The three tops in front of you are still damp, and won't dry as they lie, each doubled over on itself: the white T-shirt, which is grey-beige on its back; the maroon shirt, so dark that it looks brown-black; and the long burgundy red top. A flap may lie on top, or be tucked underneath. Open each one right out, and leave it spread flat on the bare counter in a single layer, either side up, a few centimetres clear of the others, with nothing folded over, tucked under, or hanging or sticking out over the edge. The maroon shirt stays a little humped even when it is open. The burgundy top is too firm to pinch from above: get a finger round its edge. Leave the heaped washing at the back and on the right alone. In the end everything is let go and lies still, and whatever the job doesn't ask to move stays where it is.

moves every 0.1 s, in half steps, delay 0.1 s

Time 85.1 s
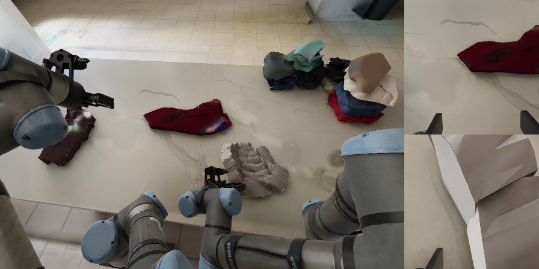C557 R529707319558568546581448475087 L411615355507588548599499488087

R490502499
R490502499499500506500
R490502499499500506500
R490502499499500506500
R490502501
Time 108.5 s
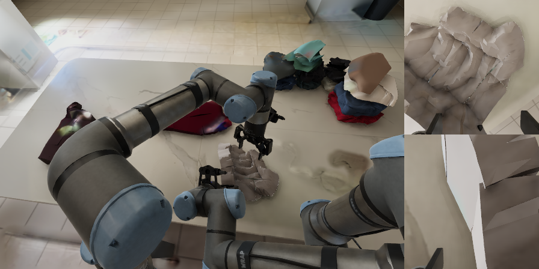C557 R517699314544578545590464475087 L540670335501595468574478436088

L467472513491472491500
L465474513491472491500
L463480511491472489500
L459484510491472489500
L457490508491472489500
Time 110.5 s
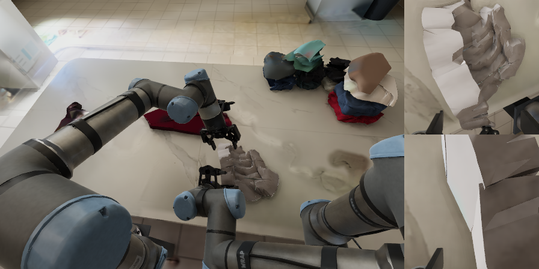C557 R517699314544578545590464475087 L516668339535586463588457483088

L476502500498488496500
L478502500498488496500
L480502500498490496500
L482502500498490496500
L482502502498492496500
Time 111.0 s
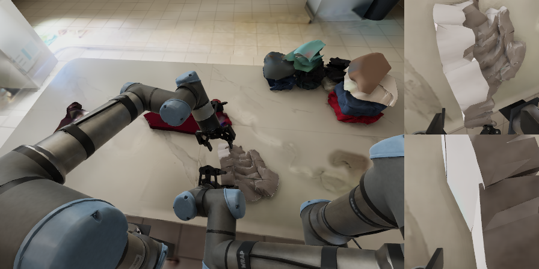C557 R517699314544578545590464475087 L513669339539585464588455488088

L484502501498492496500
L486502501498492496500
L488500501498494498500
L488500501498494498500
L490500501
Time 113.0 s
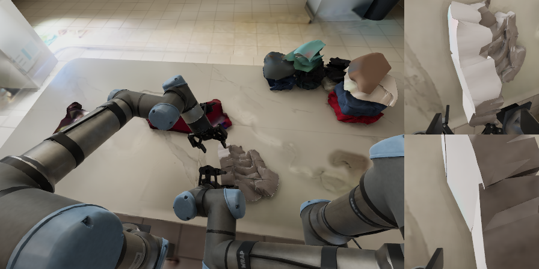C557 R517699314544578545590464475087 L507669339545582466587451497088

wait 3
L510508501495494509500
L520516500492490519500
L524520500490486523500
L530524501489484529500
L534526501489482531500
L532524501489482531500
L532528499489482533500
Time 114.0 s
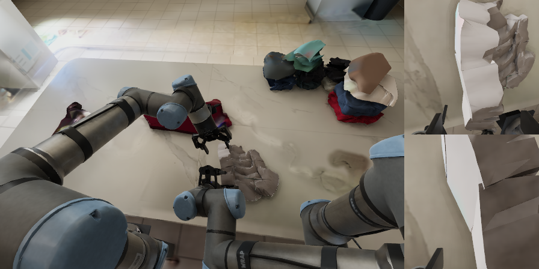C557 R517699314544578545590464475087 L511673339536586464593464507088

L532528497489482533500
L528528497489484531500
L526530494492488523500
L521530492495492516500
L517530490497496508500
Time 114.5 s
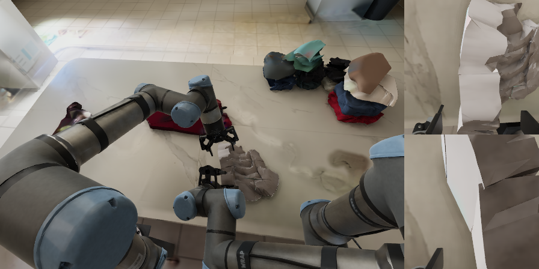C557 R517699314544578545590464475087 L515677338526589462596478516088

L515528493
L513526491
L509526489
L509524489
L507522491
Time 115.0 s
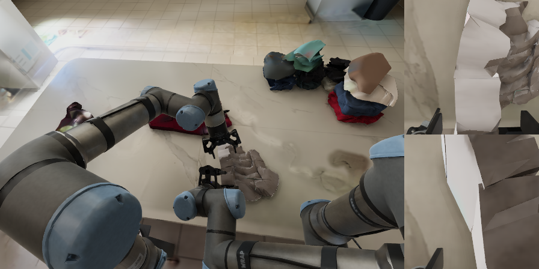C557 R517699314544578545590464475087 L517680337525589462596480517088

L507522491
L505520491
L505518493
L503516494
L503514494
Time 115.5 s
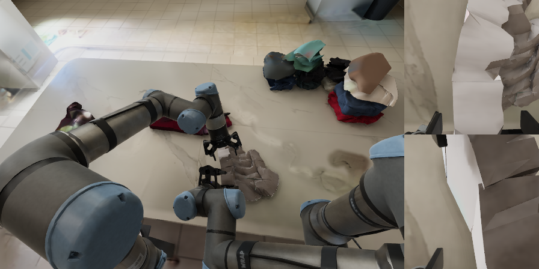C557 R517699314544578545590464475087 L518683336525589462596480517088

L503512494
L503512494
L503512494
L503512494
L504510496
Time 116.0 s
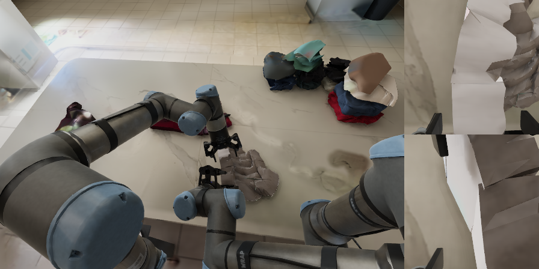C557 R517699314544578545590464475087 L518685336525589462596480517088

L504510496
L504510496
L504510496
L504510496
L502510496
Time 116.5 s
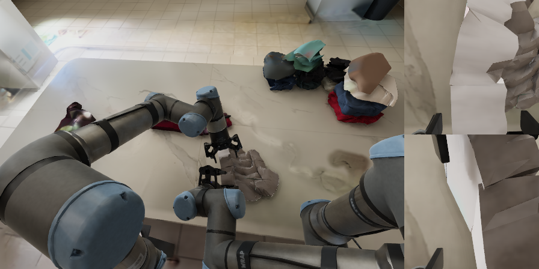C557 R517699314544578545590464475087 L519686335525589462596480517088

L502510496
L502510496
L502508496
L502506496500500502460
L502506496500500502460
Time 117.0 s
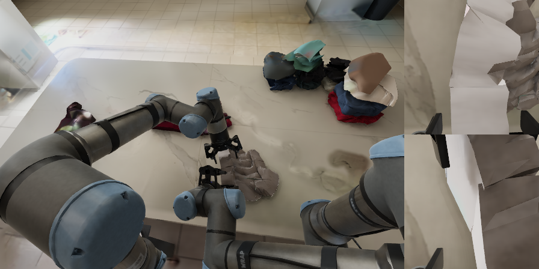C557 R517699314544578545590464475087 L519687335525589462596480517088

L502504498500500502460
L502504498
L500502498500500500460
L500502500500500500460
L500500500500500500460
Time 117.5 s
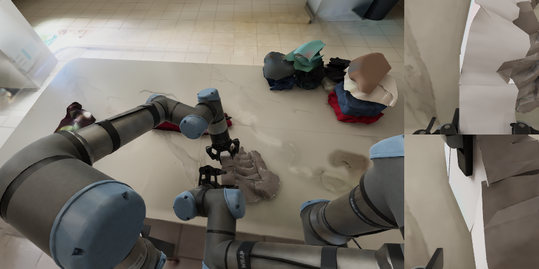C557 R517699314544578545590464475087 L519687334524589462597481517048

L500500500500500500460
L500500500500500500460
L500498500500500500460
L500498500500500500460
hold
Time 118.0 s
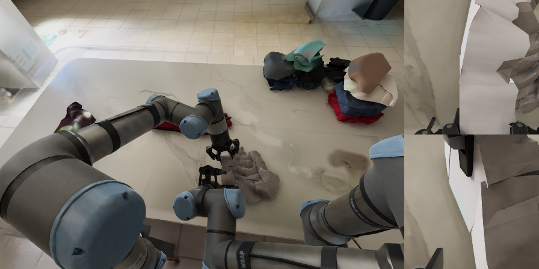C557 R517699314544578545590464475087 L519687334524589462597481517045

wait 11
R500500498
R500498496
R501498494
R501498492
R501498492
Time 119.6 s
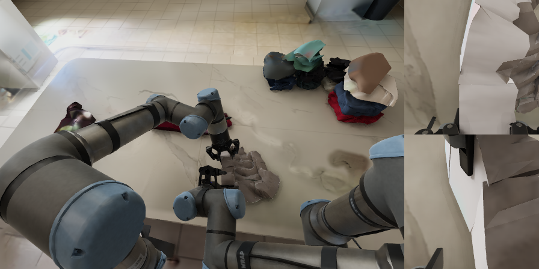C557 R517699314544577545590464475087 L519687334524589462597481517044

R501498492
R501498490
R501498490
R501500492
R501500494
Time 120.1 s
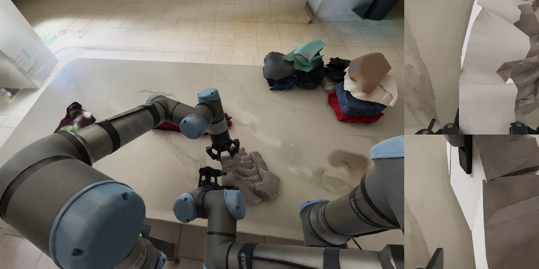C557 R517699313544577546590464475087 L519687334524589462597481517044

R501500494
R502500496
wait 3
R502500496
R501500494
R501500492
R501498492
R501498492
R499498494
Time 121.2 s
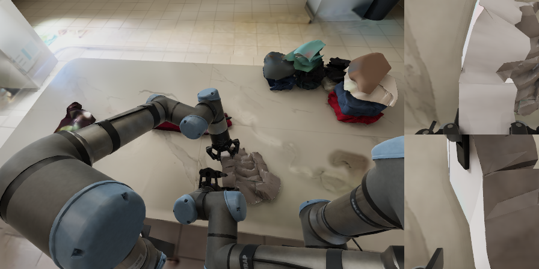C557 R518698312544578546590464475087 L519687334524589462597481517044

R500500496
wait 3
R500500496
R499500494
R501500492
R501500492
R501500490
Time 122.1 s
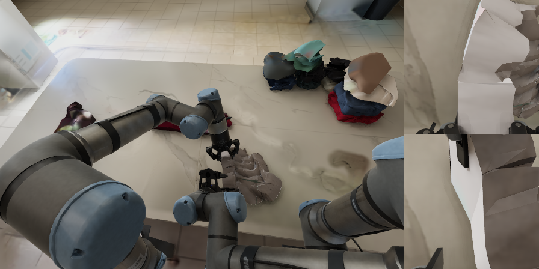C557 R517698311544577546590464475087 L519687334524589462597481517043

R501500490
R503500490
R503502488 L498500504
R503502490 L498500504
R501502490 L499500506
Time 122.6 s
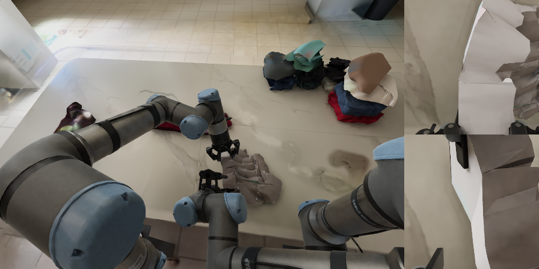C557 R517698310544577546590464475086 L519687333524589461597481517043

R501502492 L499500506
R501502492 L499500506
R501502492 L499500506
R501502492 L499500506
R501502492 L499500508
R501504492 L499500508
R501504492 L499500508
R501504492 L499500508
R501504492 L499500508
R501504492 L499500508
R501504492 L499500508
R501504492 L499500508
R501502490 L499500508
R503502490 L499500508
R503502488 L499500508
R503502486 L499498508
R503502484 L499498508
R503502484 L499498508
R503504486 L499498508
R503502486 L499498510
R503504486 L499498510
R503504486 L499498510
R503504488 L499498512
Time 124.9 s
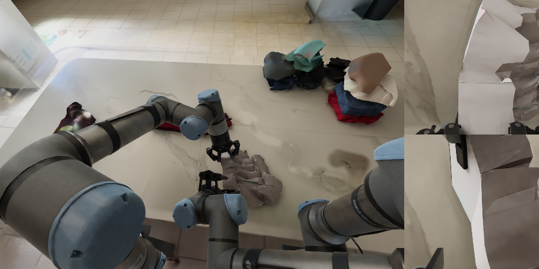C557 R517697309543577546590464475086 L519687333524589461597481517042

R503504490 L499498512
R503504488 L499498512
R503504488 L499500512
R503504490 L499498512
R503504490 L499498514
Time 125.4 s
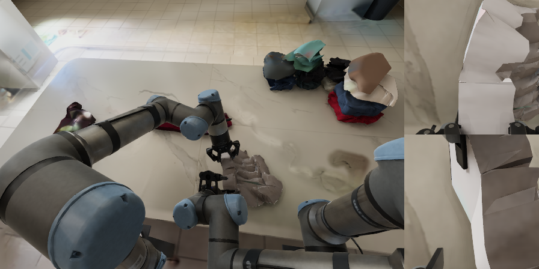C557 R518697309543577546590464475086 L519688332524589461597481517042

R503504490 L499498514
R501504490 L497498512
R503504490 L497498512
R503504492 L499498514
R501504490 L499498514
R501504488 L497500512
R501504490 L497500512
R503504490 L499498514
R503502492 L499498514
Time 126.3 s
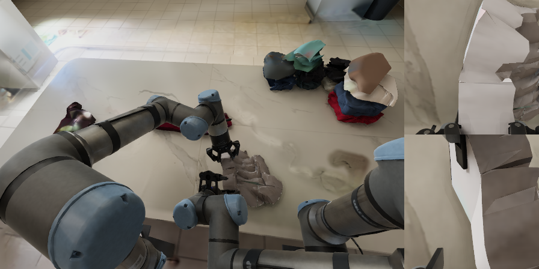C557 R518698309544577546590464475086 L519688333524589461597481517042

R501502490 L499498514
R501504488 L497498512
R501504490 L497498512
R503504492 L497498514
R503504492 L497498514
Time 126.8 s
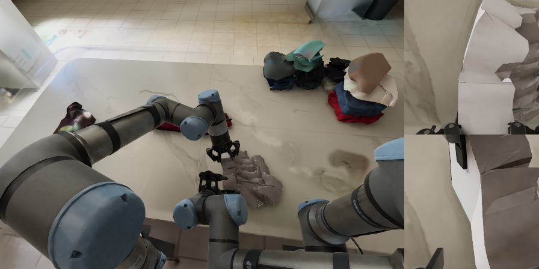C557 R518697309543577546590464475086 L519688332524589461597481517042

R503504492 L497498514
R501504490 L497498514
R501504490 L497498512
R501502492 L499498514
R501502492 L499498514
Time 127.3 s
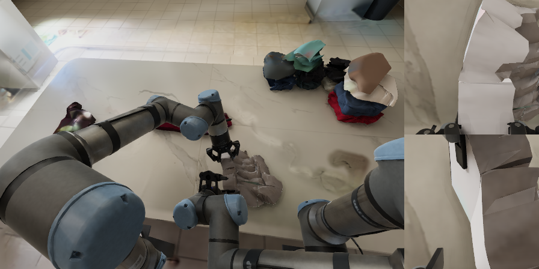C557 R518697309544577546590464475086 L519688332524589461597481517042

R501502492 L499498514
R501504490 L497498514
R503504490 L497498512
R503504492 L497498514
R503504492 L497498514
R501504490 L497498514
R501504490 L497498514
R501504492 L497498514
R503504492 L499498514
R501504492 L499498514
R501504490 L497498512
R501504490 L497498512
R501504492 L497498514
R503502492 L499498514
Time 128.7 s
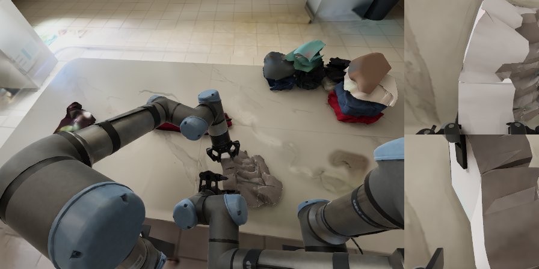C557 R518697309544577546590464475086 L519688333524589461597481517042

R501502492 L499498514
R501504490 L497498512
R501504490 L497498512
R503504492 L497498514
R503504492 L497498514
R503504492 L497498514
R501504490 L497498514
R501504490 L497498512
R501504492 L499498514
R501502492 L499498514
R501504490 L497498514
R501504490 L497498512
R503504492 L497498512
R503504492 L499498514
R503504492 L499498514
R501504490 L497498512
R501504490 L497498512
R501502492 L497498514
R501502492 L499498514
R501502492 L497498514
R501504490 L497498512
R501504492 L497498512
R503504492 L499498514
R503504492 L499498514
R503504492 L499498514
R501504492 L497498514
R501504492 L497498512
R501504492 L497498512
R501504492 L497498514
R501504490 L497498512
R501504490 L497498512
R503504492 L499498512
R503502492 L499498512
R501502492 L499498514
R501502490 L497498512
R501504490 L497498512
R503504492 L497498512
R503504492 L497498512
R501504492 L497498512
R501504490 L497498512
R501504492 L497498512
R501504492 L497498512
R501504492 L497498514
R501504490 L497498512
R501504490 L497498512
R503504492 L499498512
R503502492 L499498514
R503502492 L499498514
R501502492 L499498514
R501502492 L499498512
R501504492 L497498512
R501504492 L497498512
R501504492 L497498514
R501504492 L497498512
R501504492 L497498512
R503504492 L497498512
R503504492 L497498512
R503504492 L497498512
R501504492 L497498512
R501504492 L499498512
R501504492 L499498512
R501504492 L499498514
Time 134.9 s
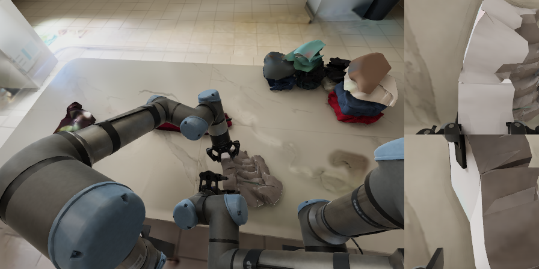C557 R518697309544577546590464475086 L519687333524589461597481517042

R501504490 L497500512
R501504490 L497498512
R503504492 L499498512
R501502492 L499498514
R501502492 L499498514
R501502492 L497498512
R501502492 L497498512
R501504492 L497498512
R501504492 L497498512
R501504492 L497498512
R501504492 L497498512
R501504492 L497498512
R503504492 L499498512
R503504492 L499498512
R501504492 L497498512
R501504492 L497498512
R501504492 L499498512
R501502492 L499498514
R501502492 L499498514
R501504492 L497498512
R501504492 L497498512
R501504492 L499498512
R503504494 L499498512
R501504492 L499498514
R501504492 L497498512
R501502494502500500500 L497498512
R502502498504498498500 L499498512
R502502500506498497500 L499498512
R502502502510496497500 L497498512
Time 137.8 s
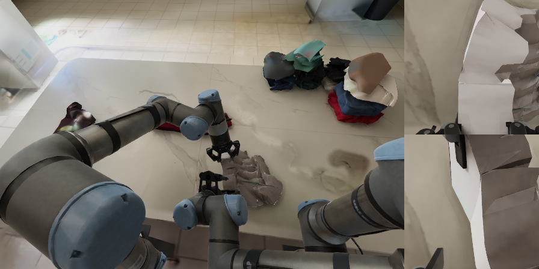C557 R518697309543577547590464475086 L519688333524589461597481517042

R502502502510496497500 L497498512
R502502504512496495500 L497498512
R502500504510496495500 L499498512
R503500506510496495500 L499498510
R501500506510496495500 L499498510
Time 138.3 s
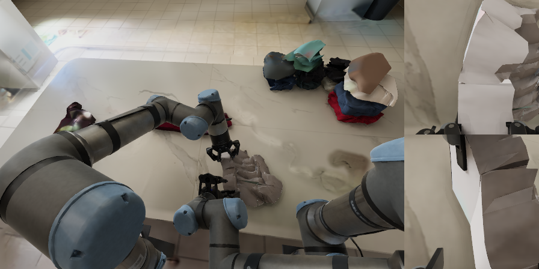C557 R518697310544573552590464475086 L519687333524589461597481517042

R501500506512496497500 L499500508
R501502506510496497500 L499500508
R500502504508496497500 L499500506
L499500506
L499500506
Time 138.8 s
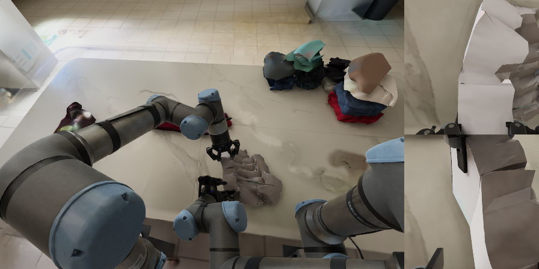C557 R518697311543570557590464475087 L519687334524589462597481517042

L499500506
L499500506
L498500504
L498500504
L498500504
L498500504
L498500504
L498500504
L498500504
L498500504
R500496502516494495500 L498500504
R500492504529490491500 L498500504
R500492504529490491500 L498500504
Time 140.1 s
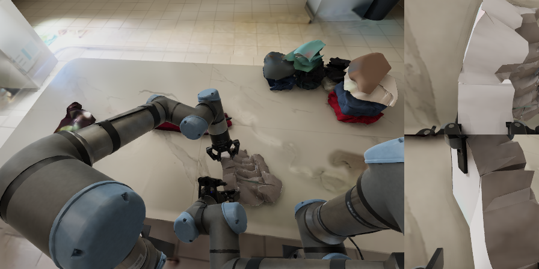C557 R518697311543567560590464475087 L519687334524589462597481517042

R500494502522492494500 L498500504
R500496502514494497500 L498500504
R500500500506496497500 L498500504
L498500504
L498500504
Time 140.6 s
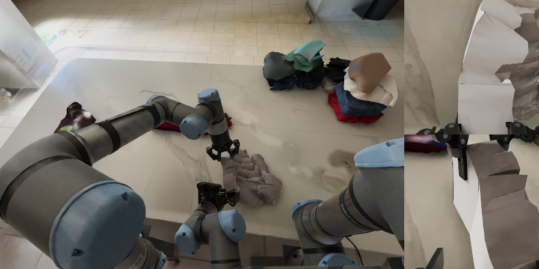C557 R517696312542560568590464475086 L519687334524589462597481517042

L498500504
L498500504
L498500504
L498500504
L498500504
L498500504
L498500504
R500496502516494495500 L498500504
R500490504529490491500 L498500504
R500490502529490491500 L498500504
R500492502524492494500 L498500504
R500496500514494497500 L498500504
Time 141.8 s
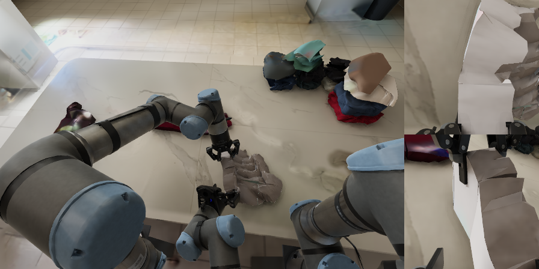C557 R517694312541551576590464475086 L519687334524589462597481517042

R500498500508496497500 L498500504
L498500504
L498500504
L498500504
L498500504
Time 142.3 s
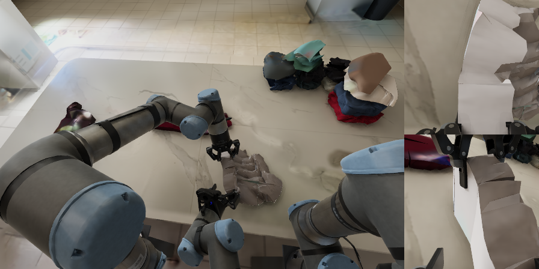C557 R517694312540549577590464476086 L519687334524589462597481517042

L498500504
L498500504
L498500504
L498500504
L498500504
R500496500514496495500 L498500504
R498490500529490491500 L498500504
R498490500527490491500 L498500504
R498492500524492494500 L498500504
R500496500514494497500 L499500506
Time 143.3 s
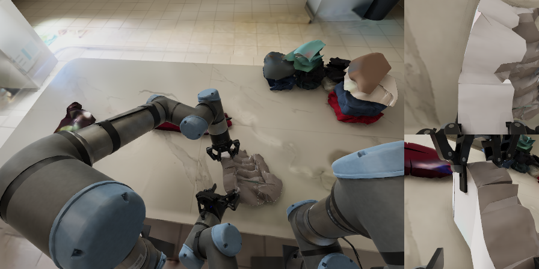C557 R517693312539540583590464475086 L519687334524589461597481517042

R500498500508496497500 L499500506
L499500506
L499500506
L499500506
L499500506
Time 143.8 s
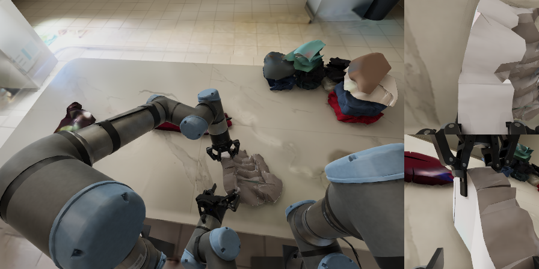C557 R517693312538537585590464475086 L519687334525589461597481517042

L498500504
L498500504
L498500504
L498500504
L498500504
R500496498514494497500 L498500504
R498488498529488491500 L499500506
R498488500527490491500 L498500504
R498490500522492494500 L499500506
R498494500514494497500 L497500506
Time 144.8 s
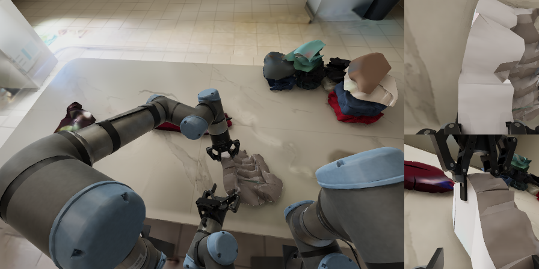C557 R517691312535527590590464475086 L519687334525589461597481517042

R498498498508498497500 L497500506
L497500506
L497500506
L497500506
L497500506
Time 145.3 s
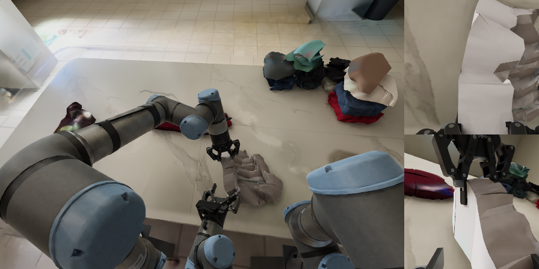C557 R517691312535524591590464475086 L519687333525589461597481517042

L497500506
L499500506
L499500506
L499500506
L497500506
R500500498 L497500506
R500500496 L497500506
R499500494 L497500506
R499500492 L499500506
R499500490 L499500506
R499500488 L499500506
R499500488 L499500506
R501498486 L497500506
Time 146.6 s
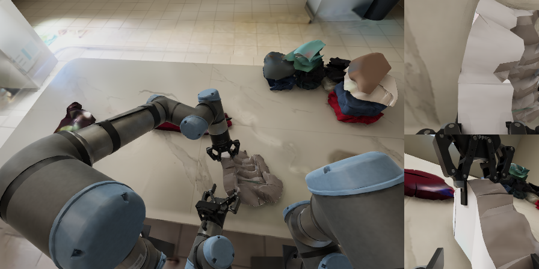C557 R516691312535523591590464475086 L519687333524589461597481517042

R501500486 L497500506
R501500486 L497500508
R501500488 L497500508
R501500490 L497500508
R503500490 L497500510
R503500490 L497500510
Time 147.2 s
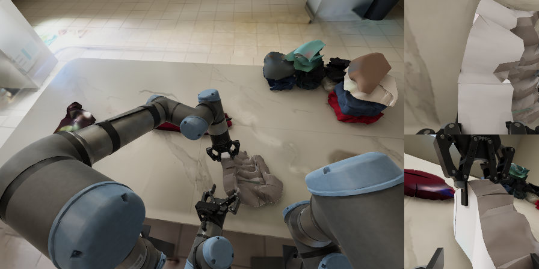C557 R516690311534523591590464475086 L519687333524589461597481517042

R503502492 L497500510
R503502492 L497500510
R501500492 L497500510
R501500492 L497500510
R503500494 L497500512
R503502494 L497500512
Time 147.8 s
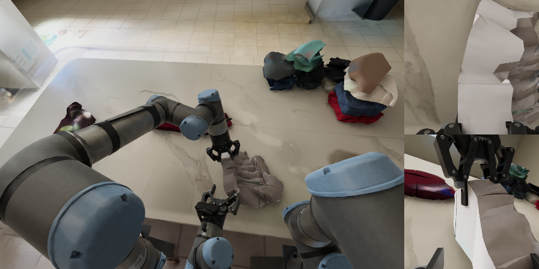C557 R516690311535523591590464475086 L519687333524589461597481517042

R501502492 L497500512
R501502492 L497500512
R501502494 L497500512
R501502494 L497500512
R501500494 L497500512
R501500492 L497500512
R501500492 L497500512
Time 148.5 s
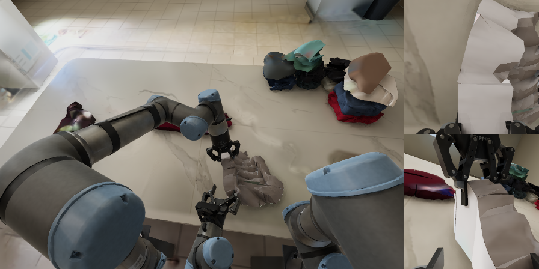C557 R516690311535523591590464475086 L519687333524589461597481517042

R501502494 L497500512
R501502494 L497500512
R501502494 L497500512
R501500494 L497500512
R501500494 L497500512
R503502494 L497500512
R504502496 L497500512
R501502494 L497500512
R501502494 L497500512
R501500494 L497500512
R502500496 L497500512
R502500496 L497500512
R501500494 L497500512
R501500494 L497500512
R501502494 L497500512
R502502496 L497498512
R502502496 L497498512
R501502494 L497498512
R501502494 L497498512
R501502494 L497498512
R502502496 L497500512
R502502496 L497500512
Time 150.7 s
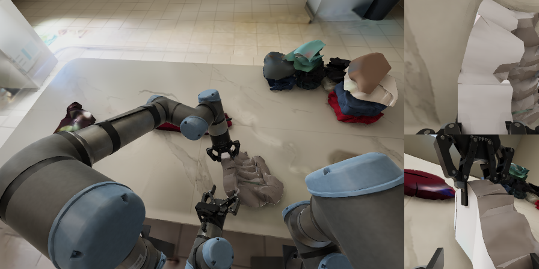C557 R516690311535523591590464475086 L519688333524589461597481517042

R502502496 L497500512
R501502494 L497500512
R501502494 L497500512
R502502496 L497500512
R502502496 L497500512
R502502496 L497500512
R501500494 L497500512
R501500494 L497500510
R502502496 L497500510
R502502496 L497498510
R502502496 L497498510
R502502496 L497498512
R502502496 L497500510
R502502496 L497500510
R502502496 L497500512
R502502496 L497500512
R502502496 L497500512
R502502496 L497500510
L497498510
L497498510
L499498508
L499500506
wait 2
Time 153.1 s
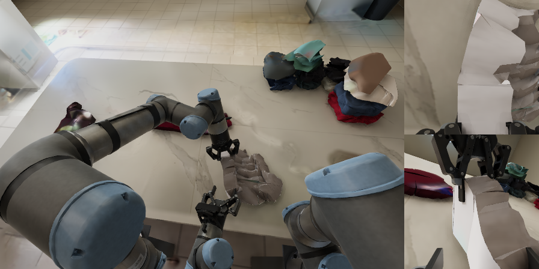C557 R517691310535524591590464475087 L519687334524589462597481517042

hold
hold
hold
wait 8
R498498500498496502500
R496498500496492502500
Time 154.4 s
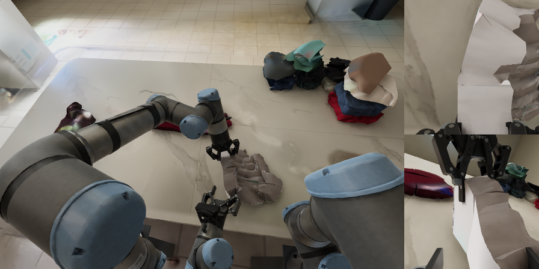C557 R517691310535524591590464475087 L519687334524589462597481517042

R494496503496490504500
R492496501496488504500
R492496501496488504500
R492496501496488504500
R492496501496486504500
